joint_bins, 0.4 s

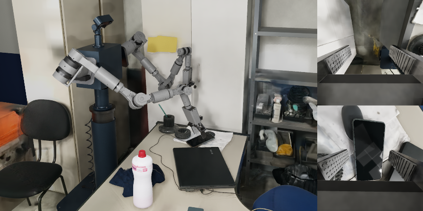R joints -32 103 66 -52 24 74 -1, 567 51 53, 32 22 -92, 73 -68 9, 81. L joints 43 91 -98 -108 -23 151 -28, 371 443 150, -2 2 -100, 0 -100 -2, 81. Camera 943 -1673 877, -32 88 -34, 94 35 0

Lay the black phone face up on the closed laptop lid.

129 127 118 142 136 112 127 255 128 128 128 128 128 128 128 255
